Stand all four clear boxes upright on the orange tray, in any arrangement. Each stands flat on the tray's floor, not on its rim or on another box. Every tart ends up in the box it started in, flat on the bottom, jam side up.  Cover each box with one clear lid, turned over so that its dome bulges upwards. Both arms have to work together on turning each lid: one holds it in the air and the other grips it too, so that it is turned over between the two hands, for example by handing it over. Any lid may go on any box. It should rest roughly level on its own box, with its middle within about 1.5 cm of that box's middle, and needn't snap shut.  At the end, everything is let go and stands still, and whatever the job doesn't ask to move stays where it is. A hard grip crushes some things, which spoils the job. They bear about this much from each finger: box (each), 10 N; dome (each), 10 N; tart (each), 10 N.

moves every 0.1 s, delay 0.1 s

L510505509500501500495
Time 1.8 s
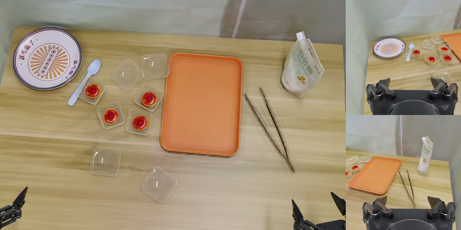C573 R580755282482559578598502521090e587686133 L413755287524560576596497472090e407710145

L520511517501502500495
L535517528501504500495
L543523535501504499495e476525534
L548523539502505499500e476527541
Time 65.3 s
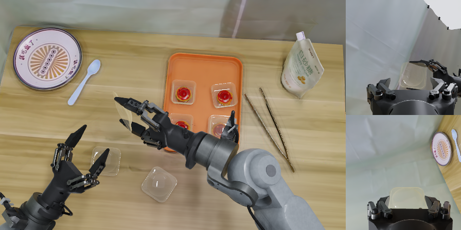C573 R476732322417525549513596474078e593737216 L464736306556474578568462438089e410730164

R522542502512504470500 L493556486481487519500
R521542501512504470500 L495555487481487519500
R521542501512503470500 L496555487481488519500
R519542500512503470500 L497554487482488519500e507491488
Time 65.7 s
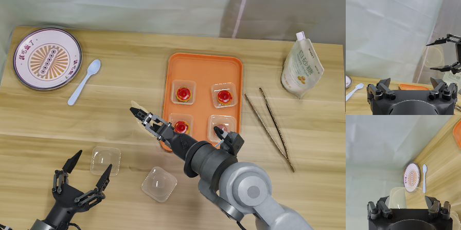C573 R486750323438549561554584487078e598734218 L460762301541514590589472463089e414723153

R520542501512503470500 L497554488482487519500e506497495
R517542500511503471500 L499553488482488517500
R517543501511504471500 L500550489483489516500
R517545500510503471500 L500537493487491513500e508514511
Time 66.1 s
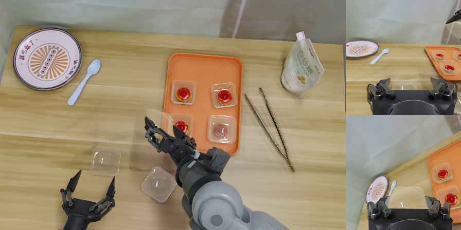C573 R497767326468559574585553495078e595735221 L457786296515546587599493486089e418723151

R516546500510503470500 L501527496491494509500e496512514
R517545501510504471500 L502513499496498504500
R514544500510503472500 L502504500
R511535500508502479500 Le484500506
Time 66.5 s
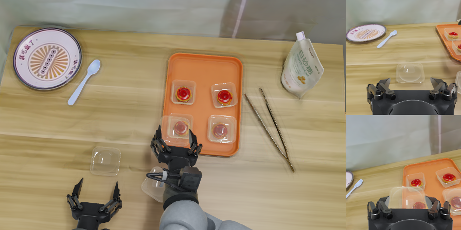C573 R506783327498554584599513494078e588739223 L457793295507554584600500492089e419726154

R507527499505502485500 Le480500508
R504514500502501492500
R498506499e494504495
Re497503495
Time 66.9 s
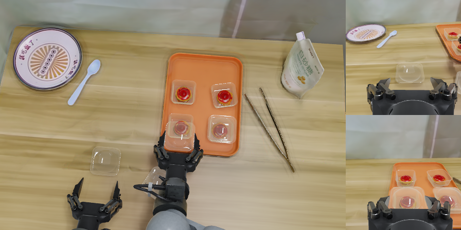C573 R507789327506550587600500493078e583742224 L458793295507554584600500492089e416726156

hold
hold
hold
hold
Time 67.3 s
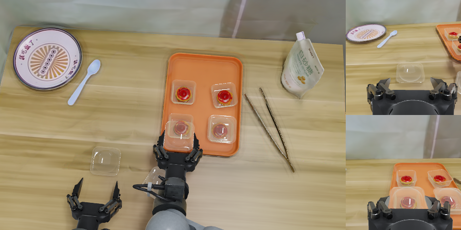C573 R507790327506550586600500493078e583742223 L457793295507554584600500492089e415727156

hold
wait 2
R501507511 L501508512498500500500
R502515522 L501515524497500500500
R504517525 L502519534
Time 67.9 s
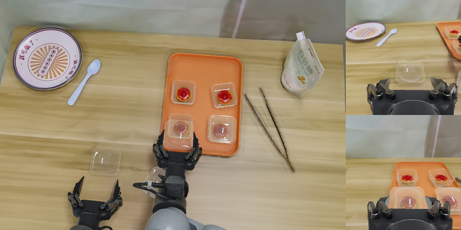C573 R507793330506550586600500494078e582742224 L458796300507556583600500492089e416730161

R502517522 L501523536499500500500e498525538
R501514513 L501520527498500500495e493518533
R501510507 L500514519499500501495
R500505503500500501514 L501508509500500501495
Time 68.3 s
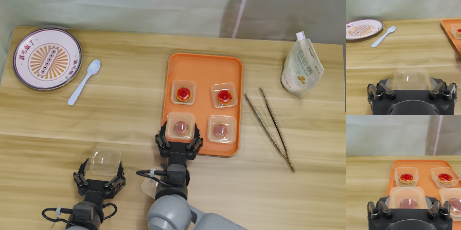C573 R508799336506550586600499493078e580743227 L459803311507557582600500492085e416738172

R500502502500500500512 L501503502500500500495
R501500501500501500509 L501501500500500500495e491499504
L500500500500500500495e491499504
L500500500500501500495
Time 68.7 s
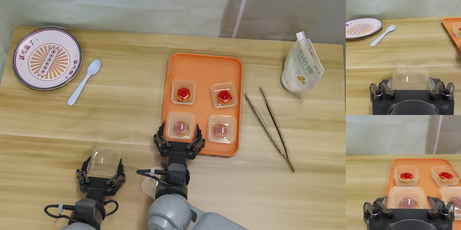C573 R508799336506550586600500493089e579743227 L458804312506557582600500492080e415739174

L501500500500500500495
R500493494
R500486486
R498477480
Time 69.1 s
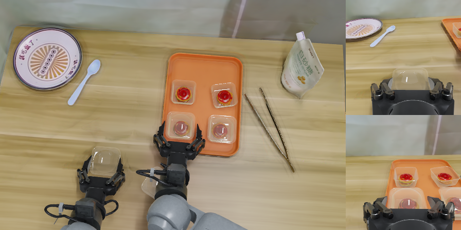C573 R508796334507550586600500492089e580743226 L459804312506557582600500492078e414739175

R498471477 L500500499500500500508e490499504
R497473482e504502483 L500488500e489497503
R498479487e501503483 L500477500
R499491492 L501469501
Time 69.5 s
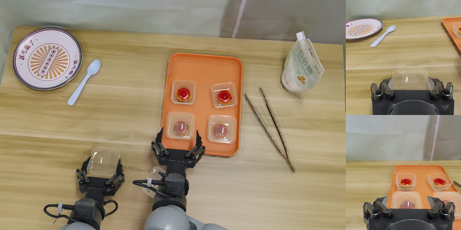C573 R508786327507550586600499493089e582743222 L459800311506557582600500492078e412738175

R499497497 L500470501
L500481501
L500492501e494499502
Le494499503
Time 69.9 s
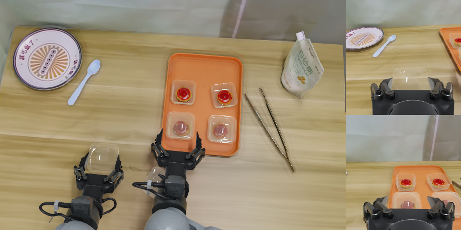C573 R507786327506550586600500493089e582743221 L458793311506557582600500492078e411737174

L501498501
L501498501
L500498501
hold
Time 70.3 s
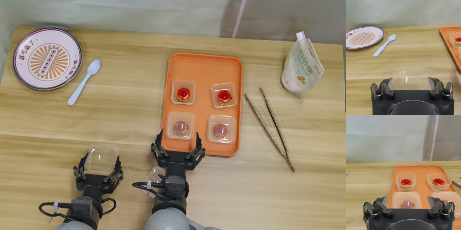C573 R507786327506550586600500493089e582743221 L459793311506557582600500492078e410737174

hold
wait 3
R497491498498499507500 L504486502505504496500
R494482496495498514500 L507473504510507492500
R493469495492497522500 L507457504516510488500
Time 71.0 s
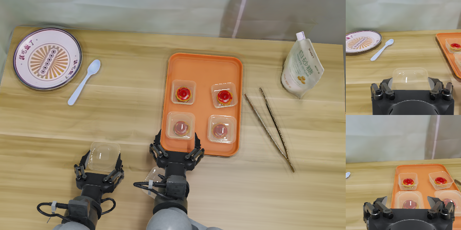C573 R505783326500554584599510494089e585742219 L461786313514549586599495487078e405734174

R491462493490496527500 L511446505521513485500
R493456494490496529500 L510442505522514484500
R494456494490496530500 L510443505522514484500
R495456495490497529500e524486483 L509445506522513484500e493499506
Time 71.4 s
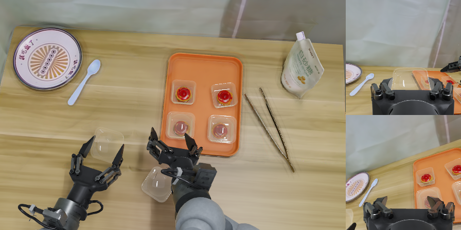C573 R498767322468560574586551496089e595737215 L467760315541512590590478462078e396729174

R496457495489497529500e519488483 L510446507522513484500e500507512
R494457494489497530500 L509444509522513484500
R496458496490498529500 L509444509522514484500
R495460495489497528500 L509446508522513484500
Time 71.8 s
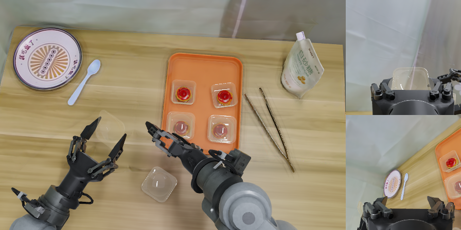C573 R493749318439549562556582490089e601732209 L472735317557471577572473436078e396732181

R494461495489496529500 L510449508521513485500e521526537
R494462496489497529500 L509462507516510489500e525524529
R494464495488497529500 L503472508512506492500
R493464495488497528500 L501488504505503496500
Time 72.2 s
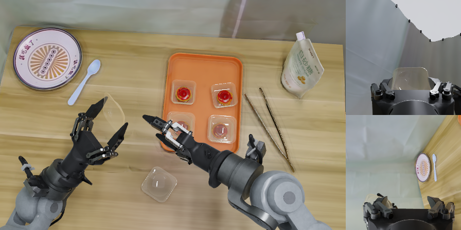C573 R488732314417526550516596478089e603731204 L476717319559443557557479420078e402740192

R493465496488497528500 L501499503e514506500
R494473497491498522500 L500503500e516506494
R496482499493499515500 L498503500
R497491499496499508500 L499503500
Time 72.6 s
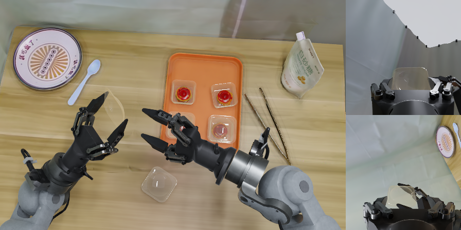C573 R485720312411504545487593466089e600733202 L476716320559442556556479420078e405742194

R499498501 L500503500
L500502500
hold
hold
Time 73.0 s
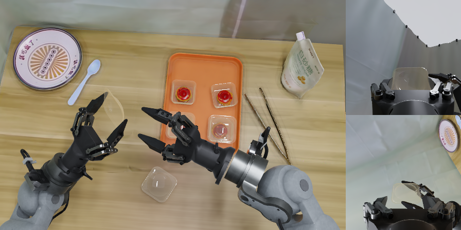C573 R485719312411503545485593465089e598734202 L476716320559442556556479420078e406742193

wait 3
R487500505
R475500510
R467499513499500501500
R466498514
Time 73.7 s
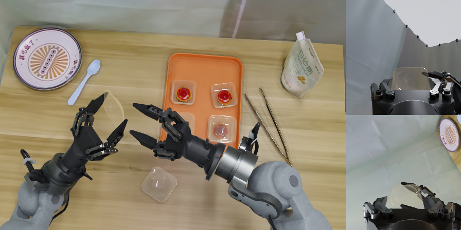C573 R478720316411503545485592464089e594738207 L476716320559442556556479420078e406742193

R472498511500499501495
R479498509501499501495
R490500506500500500495
R497500502500500500495e492504500
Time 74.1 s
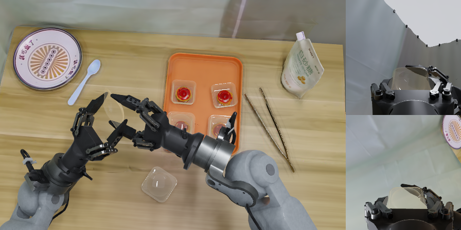C573 R469720320410502544484592464084e587742213 L476716320559442556556479420078e406742193

R500500500500500500495e495503498
R501500501500501500495
R501501501500501500495
R501500501500500500495
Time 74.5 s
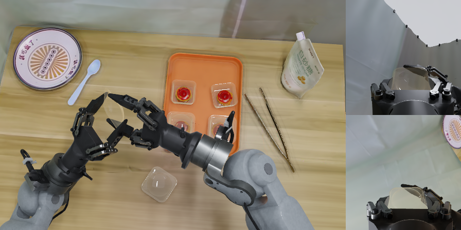C573 R469719320410502544484592464078e586742213 L476716320559442556556479420078e406742193

hold
hold
hold
R500500500500500500508
L500500500500500500514
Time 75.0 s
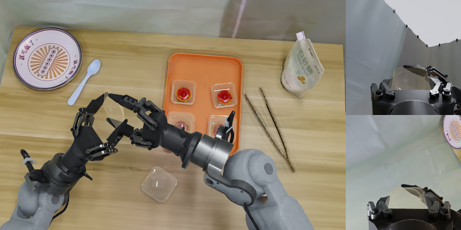C573 R469719320410502544484592464078e586742213 L476716320559442556556479420078e406742193

L500500500500500500512
L500500500500500500509
hold
hold
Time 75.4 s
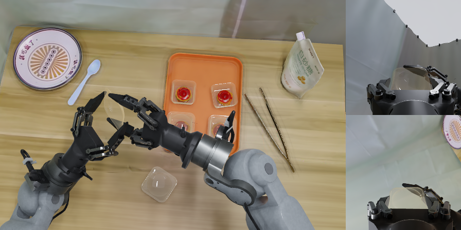C573 R469719320410502544484592464078e586742213 L476716320559442556556479420089e406742193

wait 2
L492508492
L484516484
R505510504503501493500 L475531475498499502500e503493472
R510520509505502486500 L472539469497498503500e507491466
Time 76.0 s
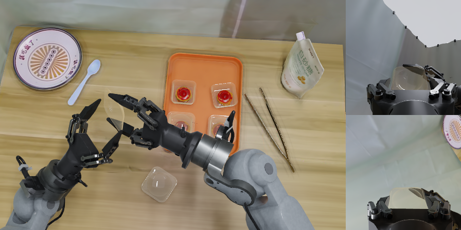C573 R470721320411504545487593465078e587742214 L471722313560443555556480419089e404739187

R518531514509504478500 L488551471490496511500
R522538517512504472500 L506557475484495519500
R523541518512504469500 L517554474482496521500e502476455
R523539520512504469500 L520552475482495522500e509478457
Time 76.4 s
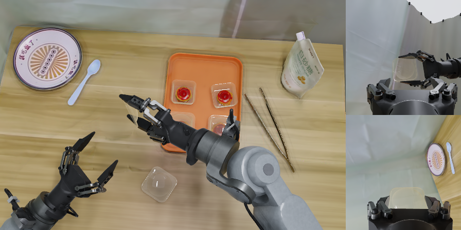C573 R478738327421531553522595478078e591739218 L470746302567471568565480427089e404732171

R522539519512504470500 L521550476482494522500
R523540518512504470500 L522549475482495522500
R521540517512503470500 L523548475482496521500
R521540518512503470500 L523548476482496521500
